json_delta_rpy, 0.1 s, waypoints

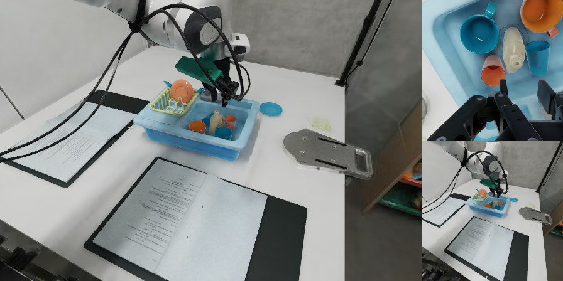R 794 -156 162, 16 -3 -99, 31 95 2, 41. Camera 223 -369 559, 67 29 -69, 39 -92 0

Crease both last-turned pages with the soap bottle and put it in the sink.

{"arm": {"position": {"x": -58.8, "y": 5.5, "z": 58.0}, "rotation": {"roll": 0.9, "pitch": 2.1, "yaw": 0.1}, "grip": 0.91}}
